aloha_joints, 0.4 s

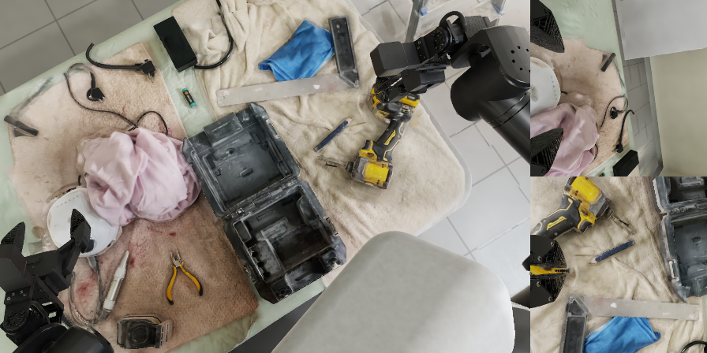R joints 4 -42 0 -110 30 29 82, 381 -352 126, 16 27 -95, 95 -30 7, 5. L joints 6 7 19 -117 -13 47 -43, 494 325 170, 80 -24 -55, -29 -96 1, 92. Camera 196 35 1076, 16 -10 -98, -52 -86 0
[0.107, 0.114, 0.327, -2.039, -0.227, 0.816, -0.752, 1.00, 0.077, -0.726, 0.003, -1.912, 0.531, 0.513, 1.432, 0.06]

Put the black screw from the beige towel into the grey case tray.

[0.107, 0.114, 0.327, -2.039, -0.227, 0.816, -0.752, 1.00, 0.140, -0.712, 0.068, -2.056, 0.599, 0.555, 1.431, 0.00]
